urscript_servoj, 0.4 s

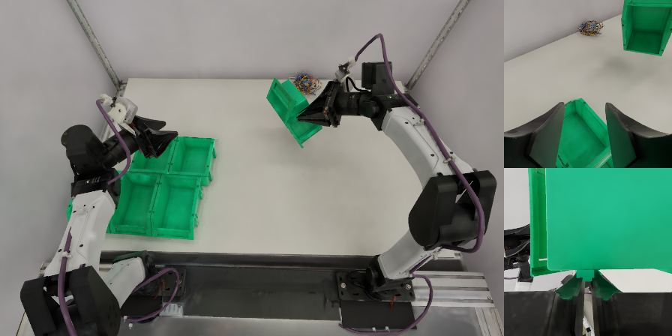R joints 9 96 82 -28 -49 44, 386 -103 252, 39 82 -43, 2 -47 -88, 9. L joints 14 59 36 24 57 -4, 327 243 266, 74 -67 -3, -67 -74 7, 46. Camera -115 16 851, 49 2 -87, 2 -100 -1
servoj([0.1557, 1.6834, 1.4395, -0.4801, -0.8472, 0.7689]) # right
rq_move(230) # right
servoj([0.2469, 1.0359, 0.6368, 0.4105, 0.9958, -0.0738]) # left
rq_move(121) # left

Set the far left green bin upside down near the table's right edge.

servoj([-0.0299, 1.7000, 1.5399, -0.7957, -0.6003, 0.2174]) # right
rq_move(255) # right
servoj([0.2731, 1.4885, 1.2615, -0.5836, 0.4356, 0.3044]) # left
rq_move(122) # left
